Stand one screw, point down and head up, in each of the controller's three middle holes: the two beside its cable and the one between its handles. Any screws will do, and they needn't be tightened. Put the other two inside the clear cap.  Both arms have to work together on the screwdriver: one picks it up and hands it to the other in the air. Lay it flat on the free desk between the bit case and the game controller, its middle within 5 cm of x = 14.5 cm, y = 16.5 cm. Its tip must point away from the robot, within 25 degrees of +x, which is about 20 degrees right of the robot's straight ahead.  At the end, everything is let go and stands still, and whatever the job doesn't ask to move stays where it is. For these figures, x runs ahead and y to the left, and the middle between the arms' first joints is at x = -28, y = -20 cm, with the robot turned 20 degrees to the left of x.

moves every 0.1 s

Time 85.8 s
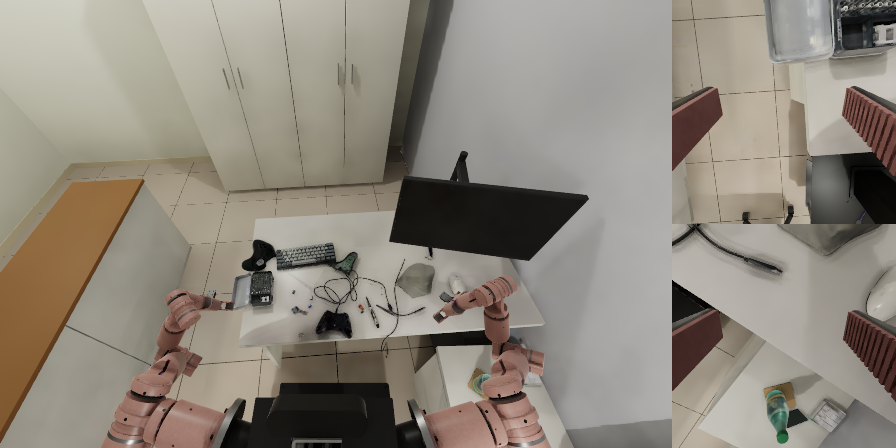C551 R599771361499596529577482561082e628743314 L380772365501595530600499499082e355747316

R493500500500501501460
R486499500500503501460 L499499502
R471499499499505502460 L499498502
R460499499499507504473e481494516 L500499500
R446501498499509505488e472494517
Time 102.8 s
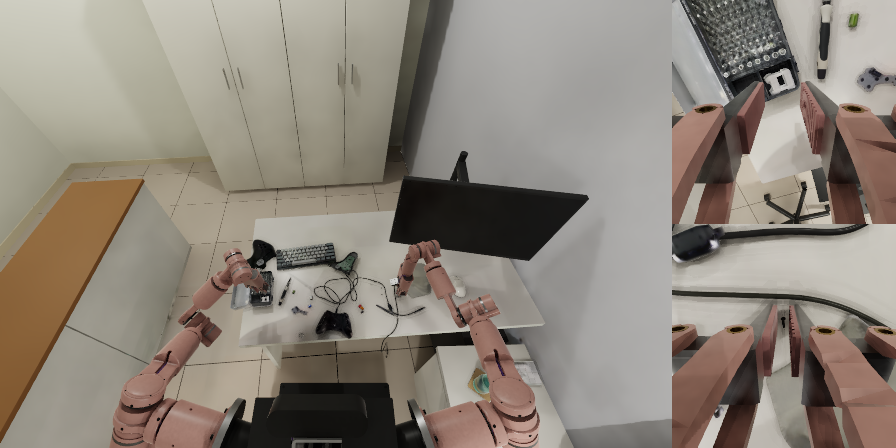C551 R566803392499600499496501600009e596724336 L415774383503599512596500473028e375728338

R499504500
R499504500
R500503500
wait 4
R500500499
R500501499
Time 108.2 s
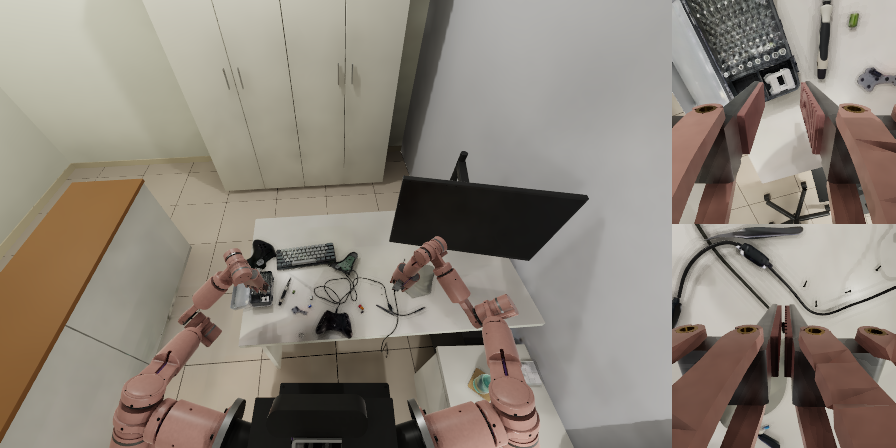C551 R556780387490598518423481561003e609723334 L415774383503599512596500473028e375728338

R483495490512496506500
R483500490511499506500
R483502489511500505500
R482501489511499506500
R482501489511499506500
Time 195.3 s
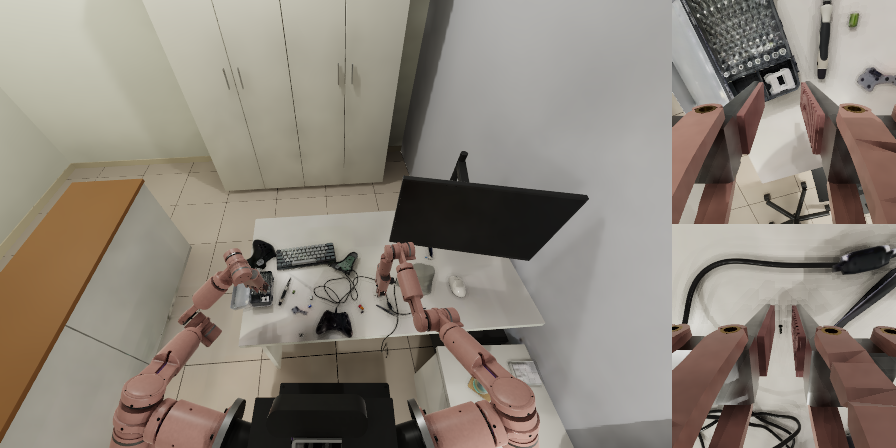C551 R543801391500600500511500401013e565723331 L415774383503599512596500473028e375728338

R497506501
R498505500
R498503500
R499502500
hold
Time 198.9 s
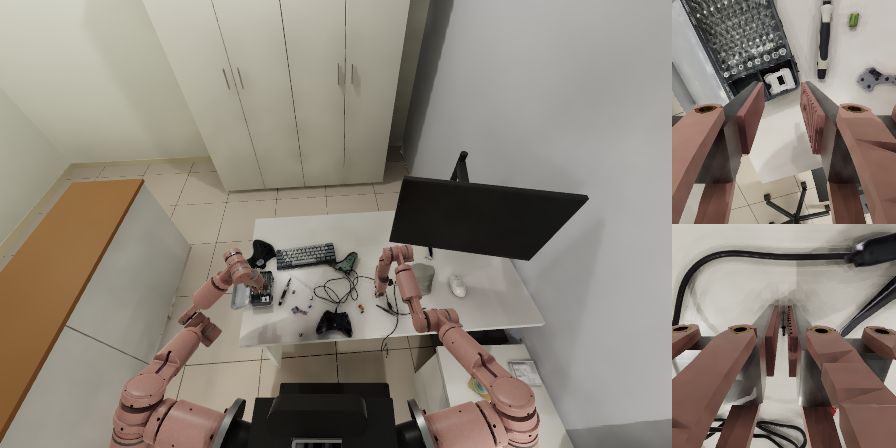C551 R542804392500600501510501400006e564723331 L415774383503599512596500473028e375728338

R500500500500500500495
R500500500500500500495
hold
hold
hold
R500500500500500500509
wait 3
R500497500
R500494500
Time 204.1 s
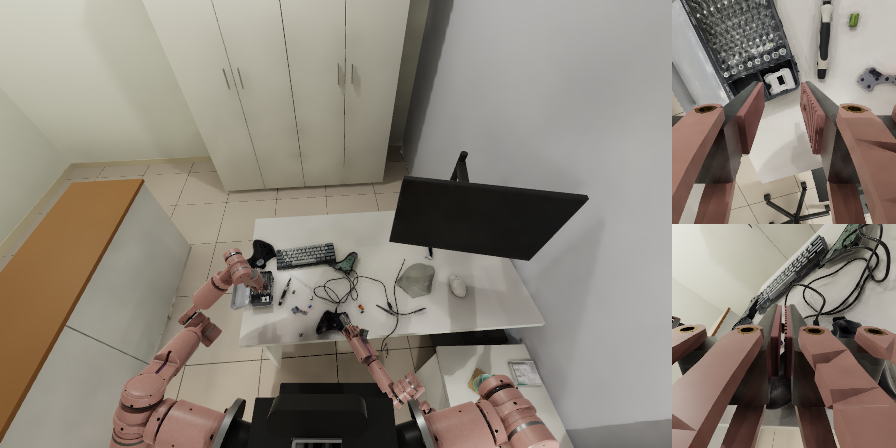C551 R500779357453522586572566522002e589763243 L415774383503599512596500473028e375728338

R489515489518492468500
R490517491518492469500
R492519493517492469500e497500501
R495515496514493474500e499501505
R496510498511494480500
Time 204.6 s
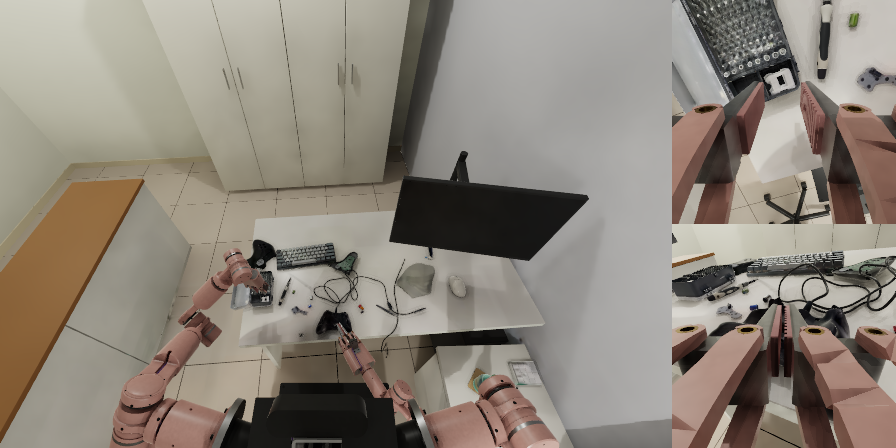C551 R496788352454524585589513544002e587762241 L415774383503599512596500473028e375728338

R499507504507497489500
R501504510503499496500
R503503510
R502501507
R501501503
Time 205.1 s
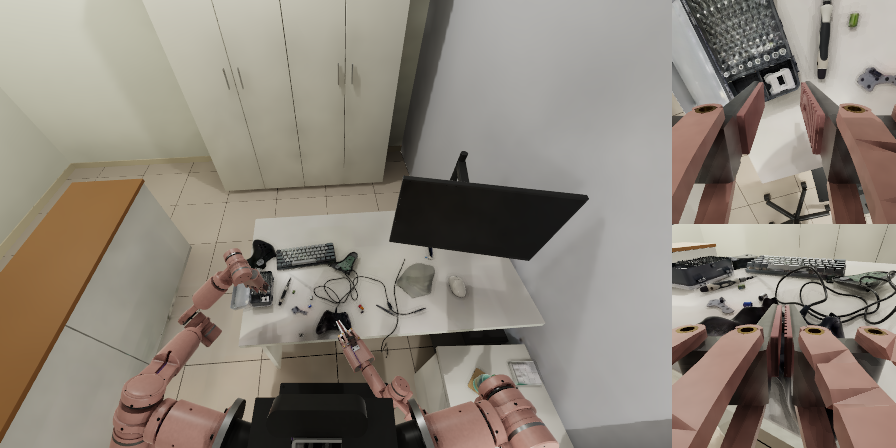C551 R496790356453522585588501548002e587764245 L415774383503599512596500473028e375728338

hold
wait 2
R501500506
R502501511
R503502517
R504503521
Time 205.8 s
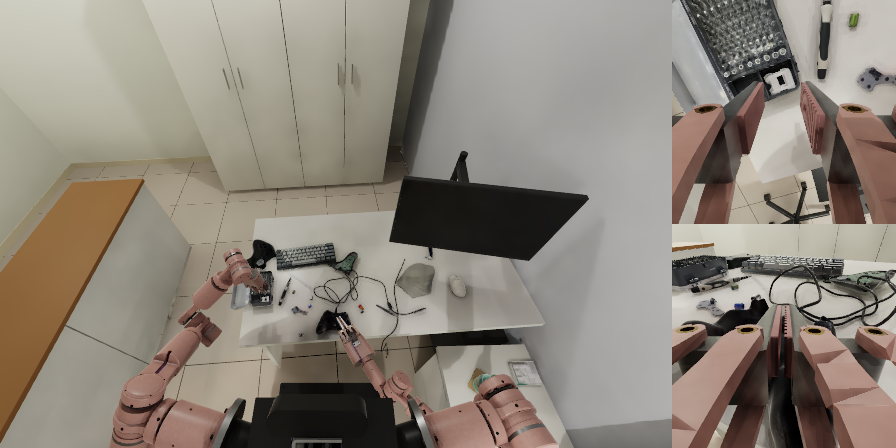C551 R497791361453523585588501548002e589765250 L415774383503599512596500473028e375728338

R504502519
R503501515
R502501510
R501500505
hold
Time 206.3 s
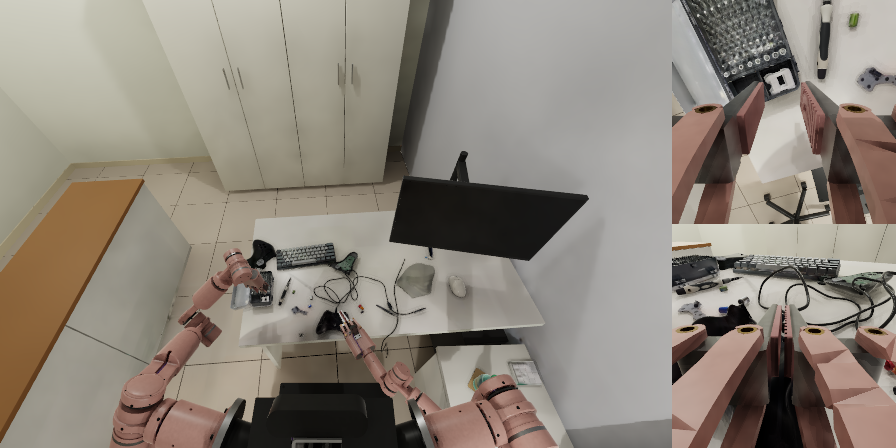C551 R498791366453522585588501548002e591766257 L415774383503599512596500473028e375728338

hold
hold
hold
R500500501
hold
hold
R500500501
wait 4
R500500500500500500514
R500500500500500500506
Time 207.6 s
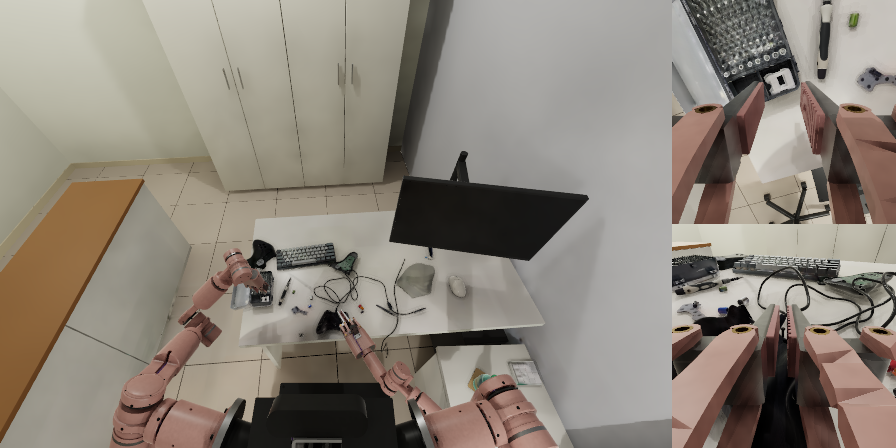C551 R498791367453522585588501548008e591766257 L415774383503599512596500473028e375728338

hold
hold
hold
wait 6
R501498499
R501495497
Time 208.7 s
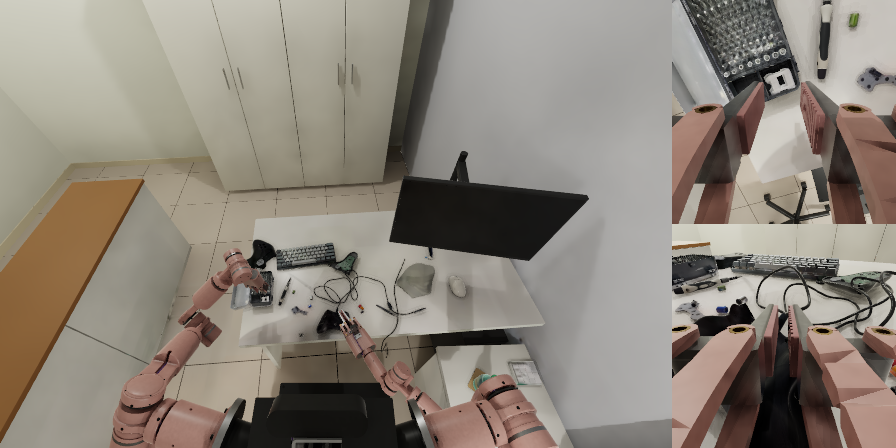C551 R499791367453523586588501548007e591767258 L415774383503599512596500473028e375728338

R501490495499500499500
R501486493498499499500
R497485496494498496533
R494486499491498494533
R489485503488497492523
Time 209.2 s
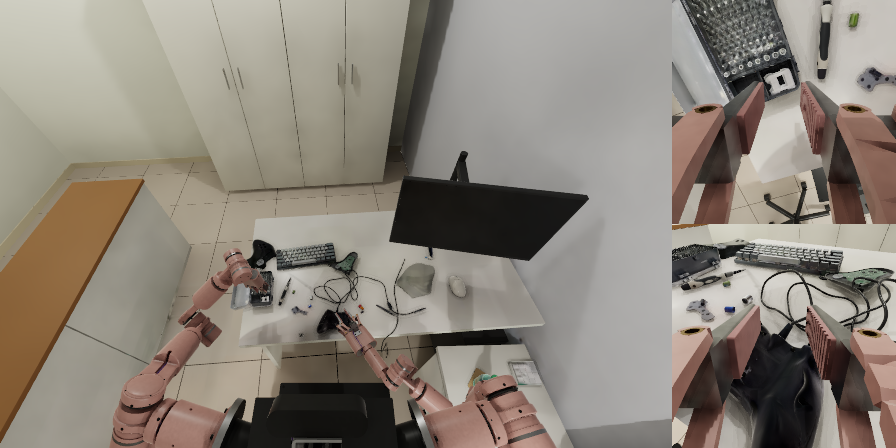C551 R499786365454534582587500549034e595767268 L415774383503599512596500473028e375728338

R487490506484496490505
R484488508483496490500
R485487509483497490500
R486487508485497491500
R487489507486497492500
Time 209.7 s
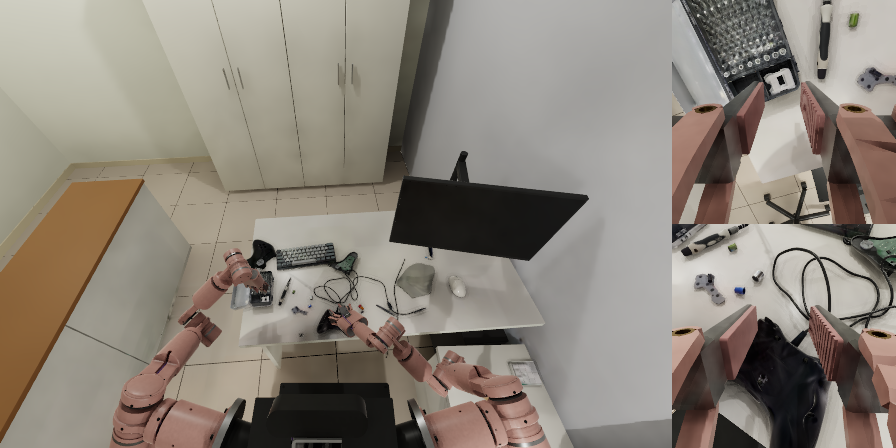C551 R492782368460569561583499555039e577760295 L415774383503599512596500473028e375728338

R491492505491498495500
R493493503495499497500
R497497501
R498498501
hold
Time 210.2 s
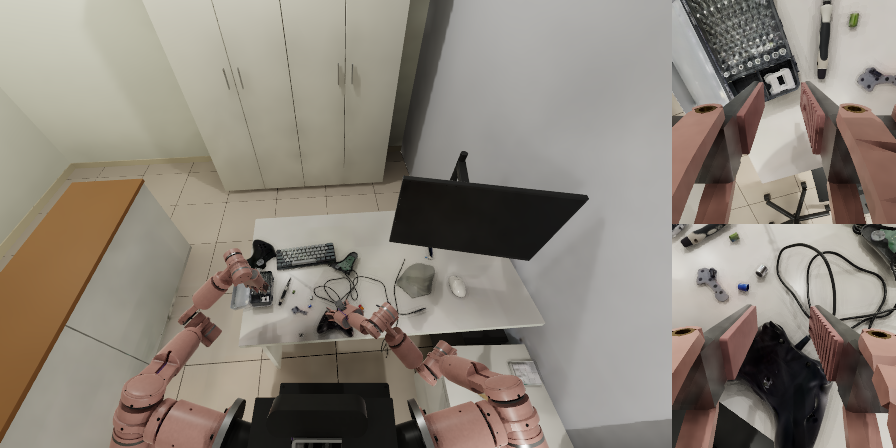C551 R490781369463575555583500556039e570755301 L415774383503599512596500473028e375728338

hold
hold
hold
hold
hold
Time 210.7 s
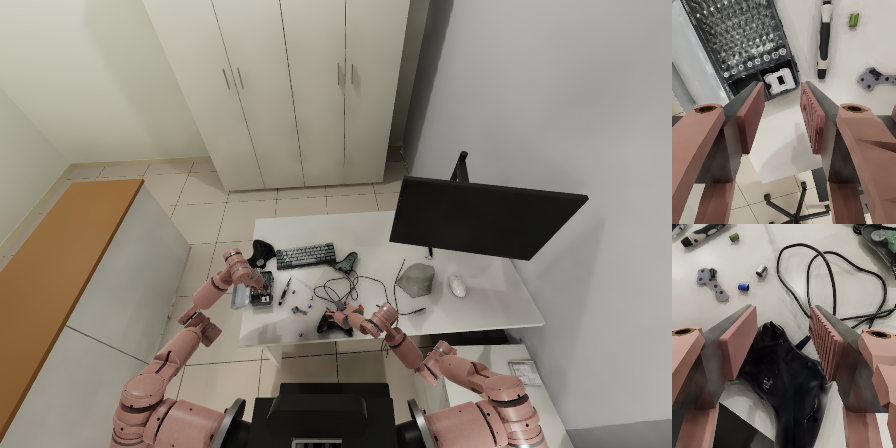C551 R490781369463575555583500556039e570755301 L415774383503599512596500473028e375728338

hold
hold
hold
hold
hold
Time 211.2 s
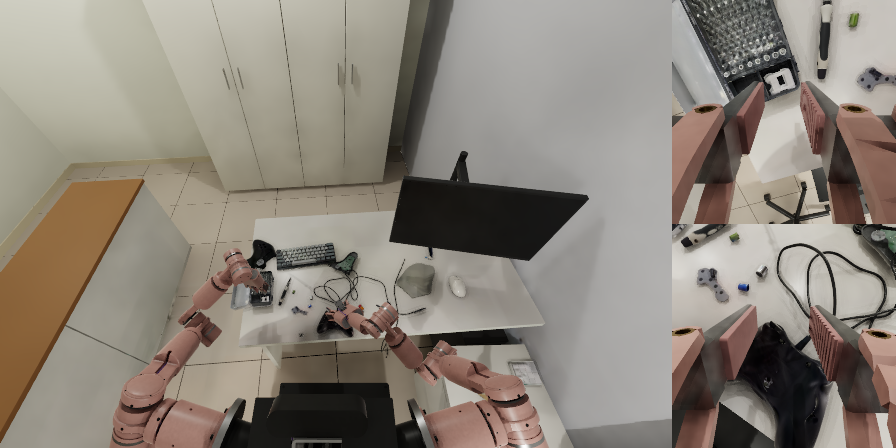C551 R490781369463575555583500556039e570755301 L415774383503599512596500473028e375728338

done
